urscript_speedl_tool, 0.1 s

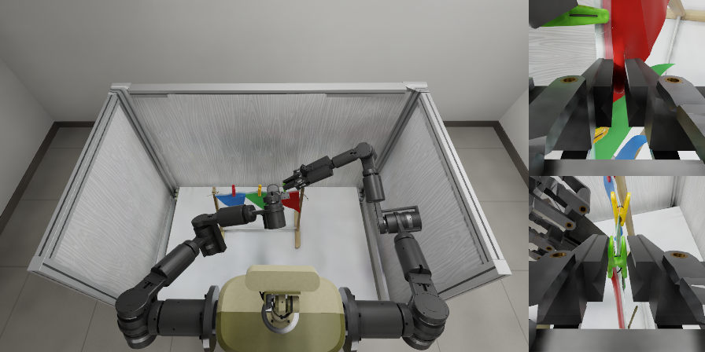R 80 1048 662, -82 57 -8, 5 21 98, 15. L 36 1093 629, 7 85 52, 14 50 -85, 8. Camera 1543, -1 83 56, 100 1 0

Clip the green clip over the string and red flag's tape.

speedl(in_tool([-0.011, 0.002, 0.006, 0.00, 0.00, 0.00]), a=5) # right
rq_move(209) # right
speedl(in_tool([0.000, 0.000, 0.000, 0.00, 0.00, 0.00]), a=5) # left
rq_move(255) # left
